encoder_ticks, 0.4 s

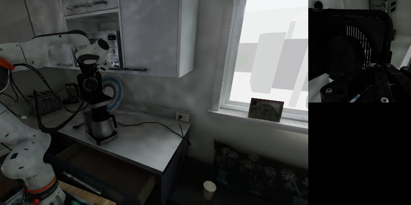R joints -54 -25 32 -111 68 90 -2, 525 113 688, 32 75 -58, 21 54 82, 0. Camera -299 -721 885, 86 35 -37, 37 -93 -2
1435,1762,2416,784,2823,3067,2023,0

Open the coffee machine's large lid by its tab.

1437,1776,2453,803,2832,3105,2061,0
